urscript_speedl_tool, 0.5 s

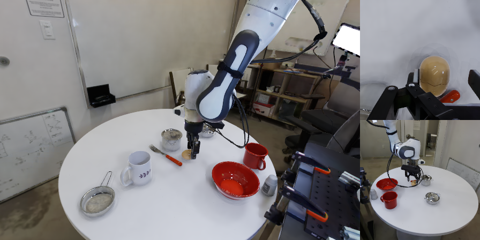R 75 469 596, 2 100 -2, 15 -3 -99, 69. Camera 510, 3 47 88, 100 -6 0

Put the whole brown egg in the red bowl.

speedl(in_tool([0.000, -0.001, 0.020, 0.00, 0.01, -0.01]), a=5)
rq_move(58)
